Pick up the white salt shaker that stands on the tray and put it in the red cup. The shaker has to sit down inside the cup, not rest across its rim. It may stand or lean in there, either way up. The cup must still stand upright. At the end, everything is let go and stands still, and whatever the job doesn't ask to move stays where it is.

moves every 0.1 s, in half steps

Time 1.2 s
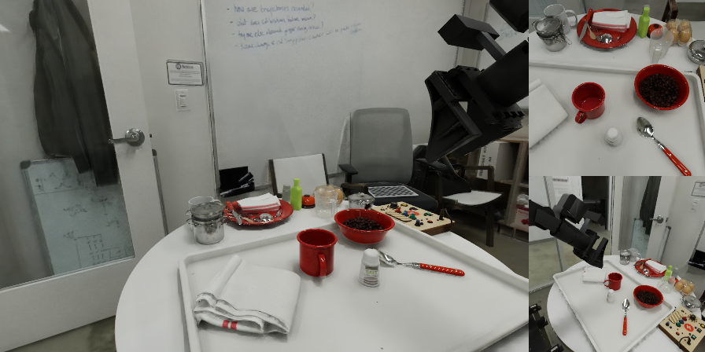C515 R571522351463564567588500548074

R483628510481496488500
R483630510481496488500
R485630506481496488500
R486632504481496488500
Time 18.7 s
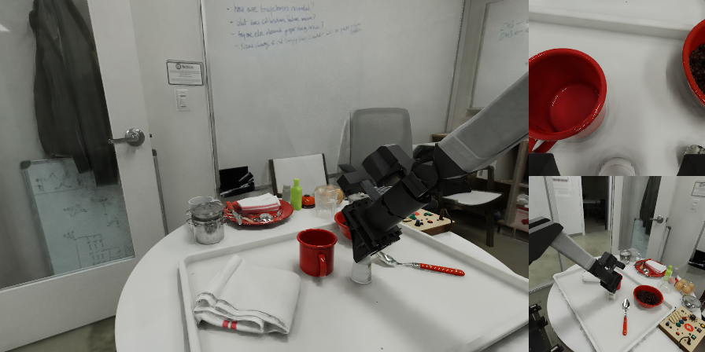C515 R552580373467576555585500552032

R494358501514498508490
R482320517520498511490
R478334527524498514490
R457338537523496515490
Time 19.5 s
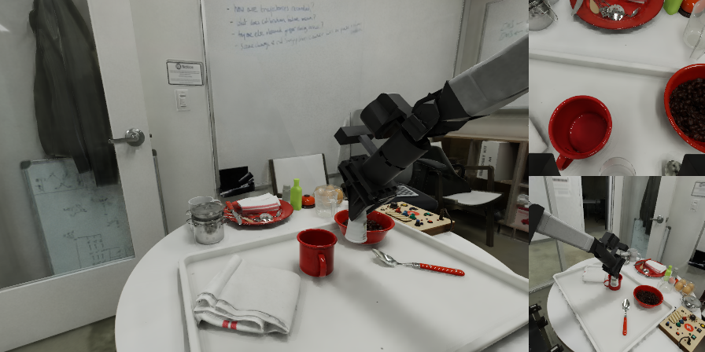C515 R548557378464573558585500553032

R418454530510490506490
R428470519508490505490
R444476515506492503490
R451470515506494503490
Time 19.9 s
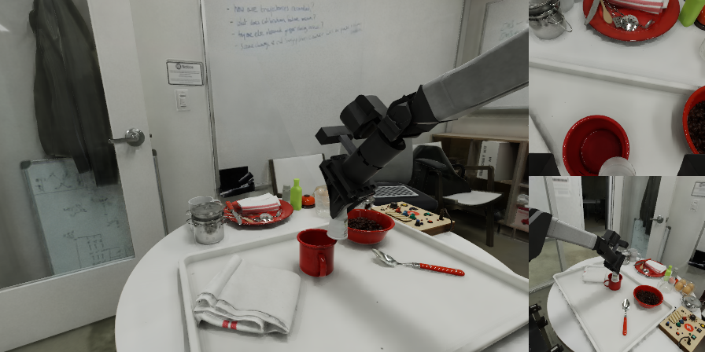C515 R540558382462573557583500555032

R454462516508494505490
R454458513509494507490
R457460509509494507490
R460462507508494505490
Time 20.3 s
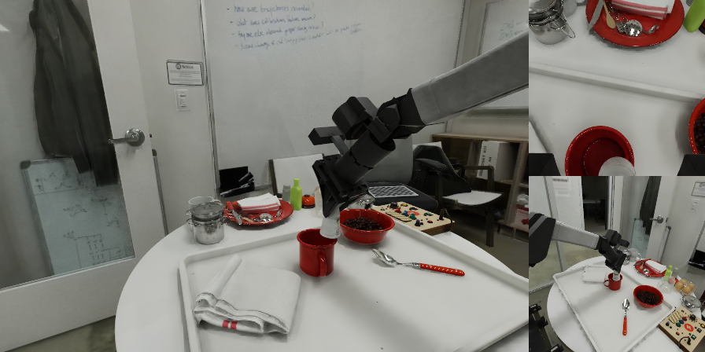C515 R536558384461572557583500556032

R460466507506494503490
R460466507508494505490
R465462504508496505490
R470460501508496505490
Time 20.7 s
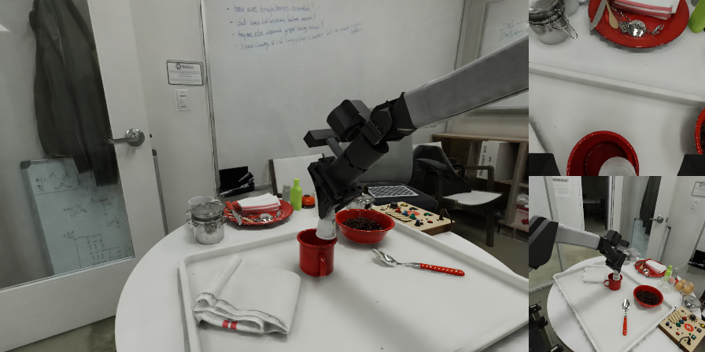C515 R534560385461573557582500557032

R472456500508496505490
R473456502508496505490
R474458499508496505490
R474460499508496505490
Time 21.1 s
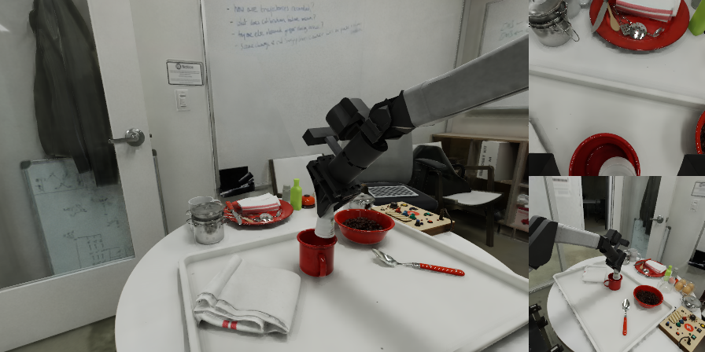C515 R533558385461572557582500557032

R478466499506496503490
R485468502506498503490
R496474505
R502482503
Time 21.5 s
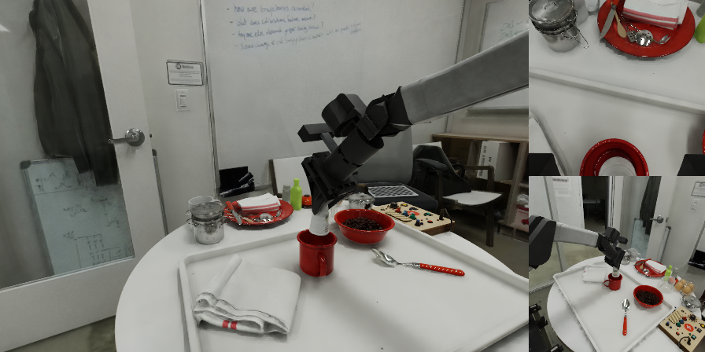C515 R531556384459571558581499558032

R503482505
R503482505
R503484505
R503484505
R502484503
R502484503
R502484503
R502484503
R501486502
R500490500
hold
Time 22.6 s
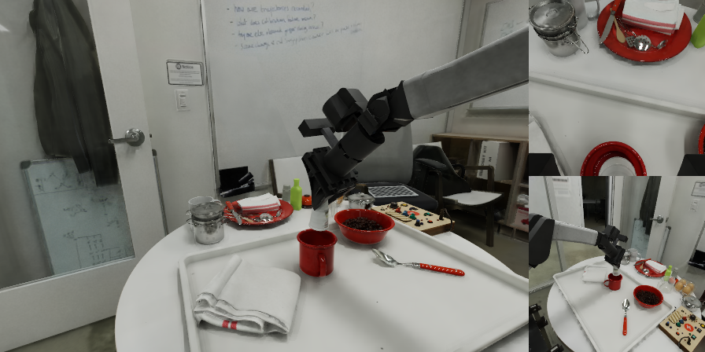C515 R530554385459570559581499558032

R502506499
R502510499
R501510497
R501510497
R501510497
R502510499
R502510499
R501508497
R496526498496498498490
R492544498496498498490
R491574501492498495490
R489602502489498493490
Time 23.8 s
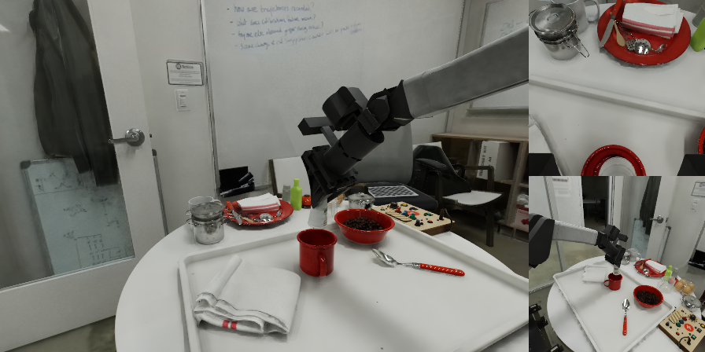C515 R530554386458569559581499558032

R492610498488498491490
R498616492485498490490
R498604492488498491490
R494588497491498493490
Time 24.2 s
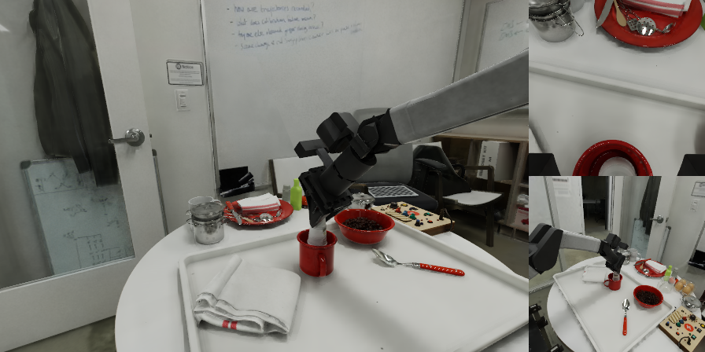C515 R530566386460573556581499558032

R494566497492498495490
R495564496494498497490
R497562495494498497490
R496566493492498495490
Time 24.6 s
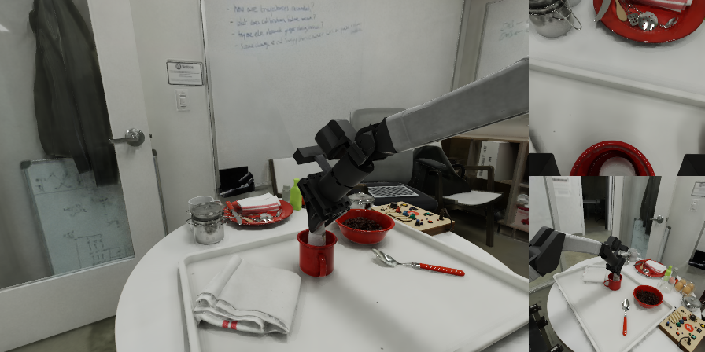C515 R529569386461573556581499558032

R496570493492498495490
R498566492492498495490
R498564492492498495490
R498562492494498497490
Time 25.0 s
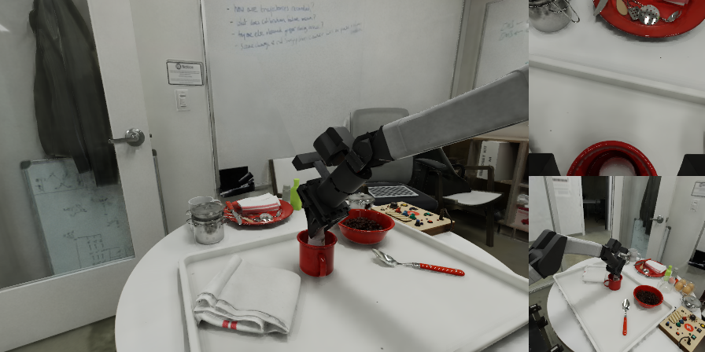C515 R529572386461574555581499558032

R498562492492498495490
R499560491492498495490
R498558489492498495490
R500554488492498495490
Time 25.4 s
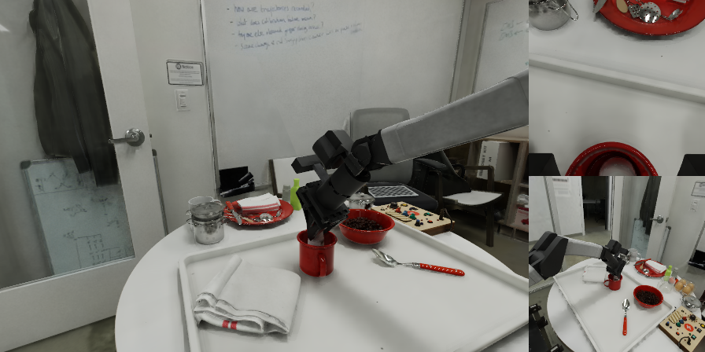C515 R529574387461574555581499558032

R500550488494498497490
R498548489494498497490
R500548488494498497490
R498544489494498497490
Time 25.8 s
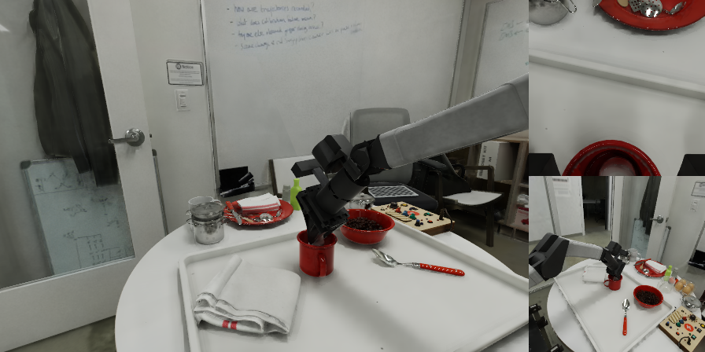C515 R529577386462575554581499558032

R499530491
R495510496
R496500498
hold
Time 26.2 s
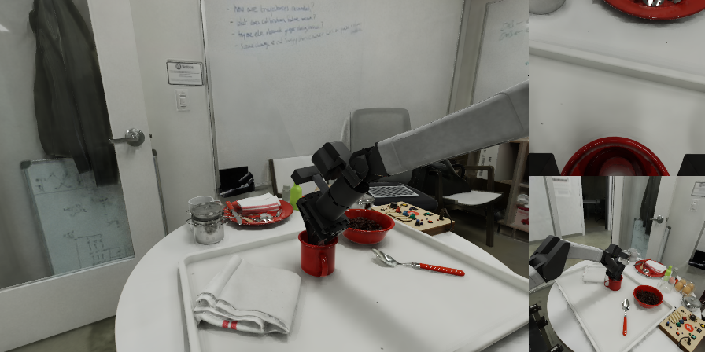C515 R529580386463576553581499558032

hold
hold
hold
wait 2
R500498500500500500514
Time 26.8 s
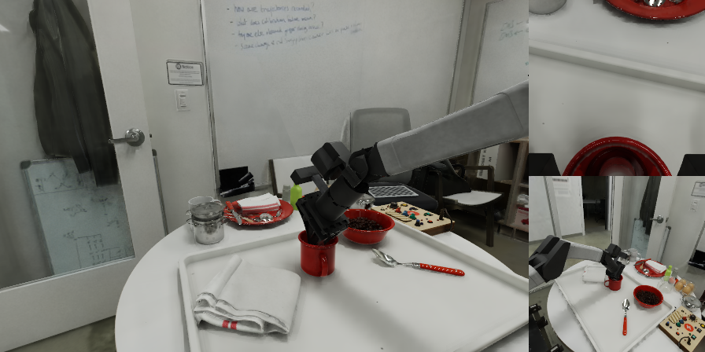C515 R529580386463576553581499559033

R500496500500500500509
R500496500500500500505
hold
R496478505504500502500
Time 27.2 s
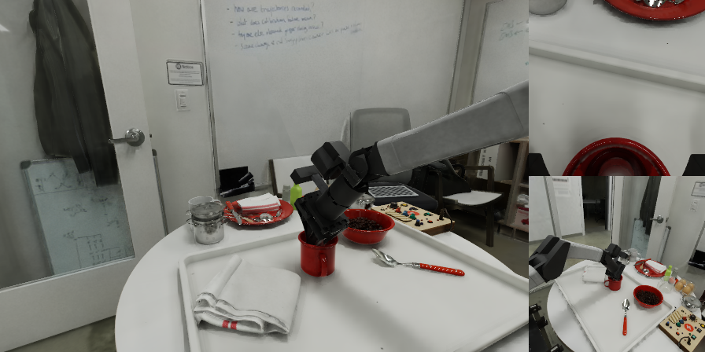C515 R529580386463576553581499559039

R492458510508500505500
R489422516511500507500
R484386524516500511500
R491350512517500513500
R490352515519500512500
R498330504519500512500
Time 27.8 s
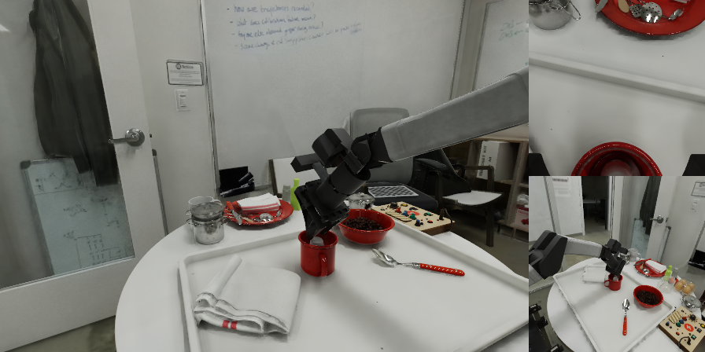C515 R528570386461573555581499559039

R511346487513500511500
R525368467508500505500
R527390463505500504500
R525404467505500504500
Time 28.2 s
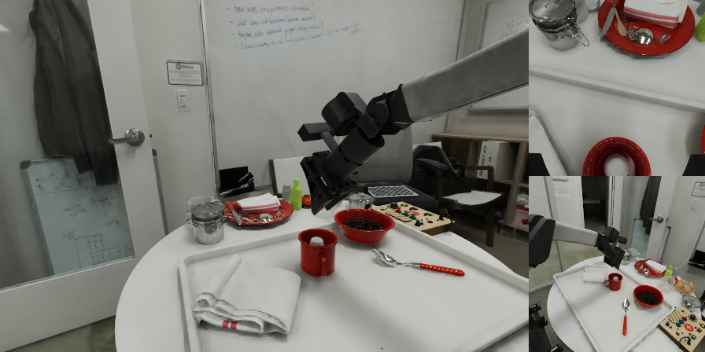C515 R531555383459571557581499559039

R520420474505500504534
R516432479505500504534
R511446484505500504521
R508452490505500504500
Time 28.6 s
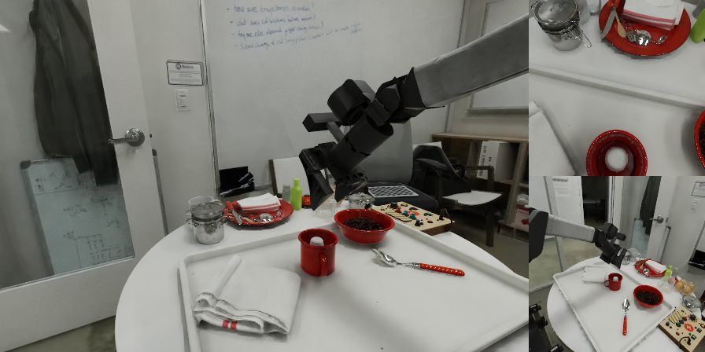C515 R533551380460571557581499559074

R505454492505500504500
R504452495506500503500
R504452495506500503500
R504452495506500503500
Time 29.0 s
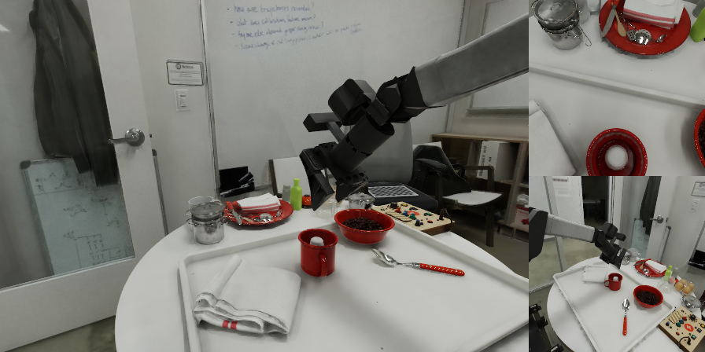C515 R533550380460571557581499559074

R502454496506500503500
R502464499505500504500
R502480499
hold
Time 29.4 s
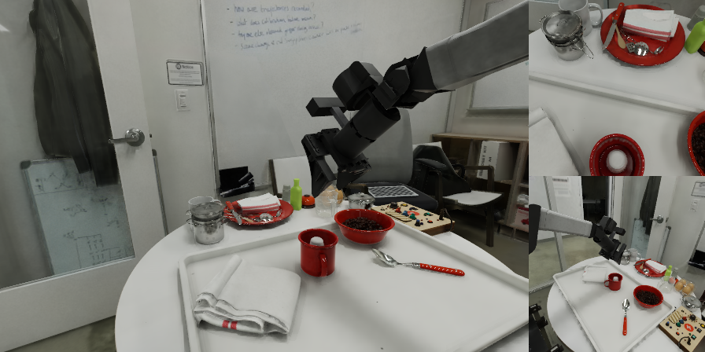C515 R533544380458569559581499559074

R502512499
R502512499
R501508502
R501508502
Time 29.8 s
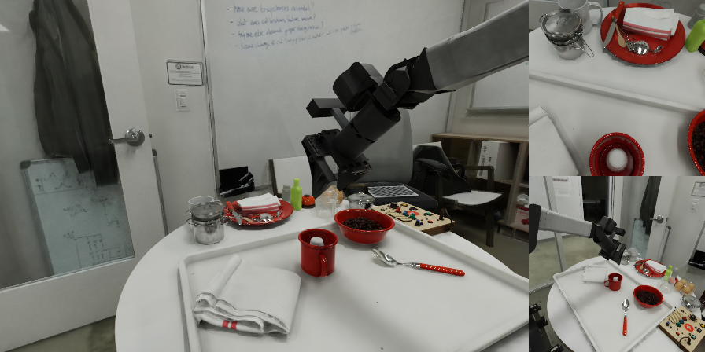C515 R533544380458569559581499559074

R501508502
R501508502
R501508502
R500508500
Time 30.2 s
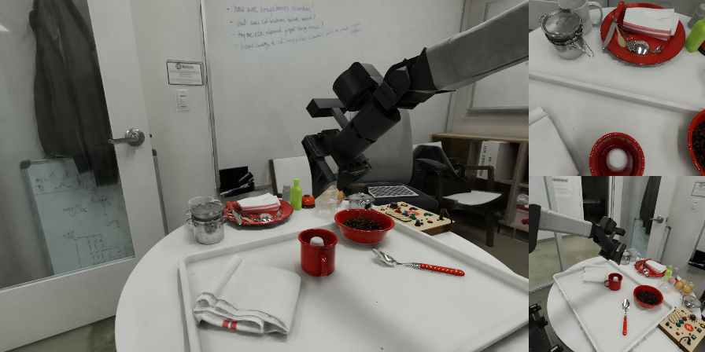C515 R533544380458569559581499559074

R500508500
R500508500
R500508500
R500508500
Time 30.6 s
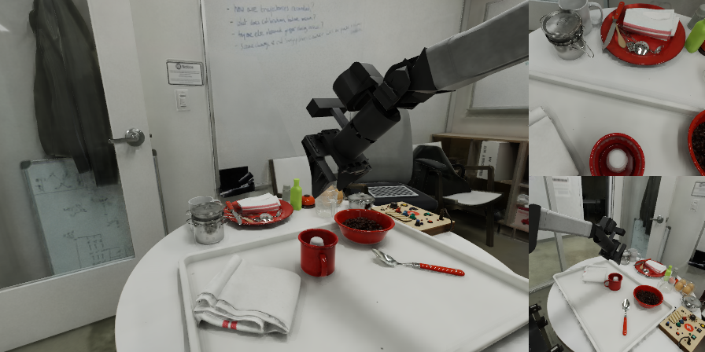C515 R533544380458569559581499559074

R500508500
R501508502
R501508502
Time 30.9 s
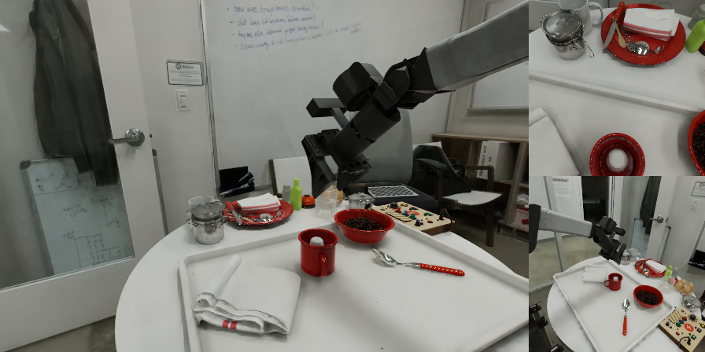C515 R533544380458569559581499559074

R500508500
R501506502
R501506502
R501506502
done
